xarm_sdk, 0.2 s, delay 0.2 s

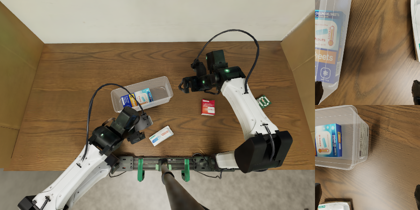R 353 -121 187, 25 46 -86, 29 -88 -38, 93. L 181 121 141, 39 -27 -88, -86 -44 -25, 86. Camera 42 19 838, 32 1 -95, 0 -100 -1
right.set_servo_cartesian([353.0, -121.4, 187.0, -155.8, -20.3, 9.5])
right.set_gripper_position(840)
left.set_servo_cartesian([181.1, 121.3, 141.1, -164.3, -23.6, -69.4])
left.set_gripper_position(777)

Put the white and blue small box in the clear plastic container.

right.set_servo_cartesian([348.5, -183.7, 191.5, -158.8, -21.2, 15.4])
right.set_gripper_position(843)
left.set_servo_cartesian([161.4, 69.5, 127.6, -171.8, -14.8, -60.8])
left.set_gripper_position(767)
